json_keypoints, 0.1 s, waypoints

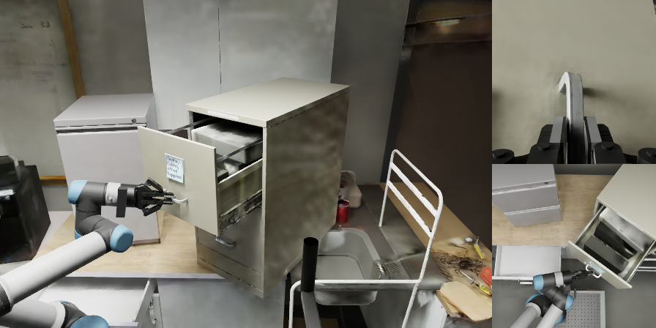R 256 -220 536, 18 -97 -19, -19 15 -97, 11. Camera -794 -475 1121, 92 0 -40, 0 -100 0
{"arm": {"points": [234.9, -104.3, 557.9, 259.4, -222.5, 550.6, 253.5, -217.9, 520.8]}}

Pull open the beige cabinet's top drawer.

{"arm": {"points": [182.0, -64.3, 557.6, 204.8, -181.9, 545.4, 201.0, -178.9, 525.9]}}
